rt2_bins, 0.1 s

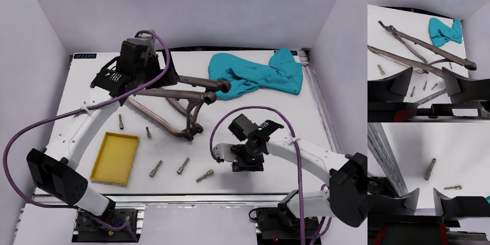R 174 -199 68, 5 9 -100, 100 3 5, 41. L 379 97 295, 73 -37 -58, -17 -91 38, 86. Camera -176 24 953, 51 1 -86, 0 -100 -2

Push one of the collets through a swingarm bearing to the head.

0 128 126 126 129 129 125 132 128 128 128 128 128 128 0
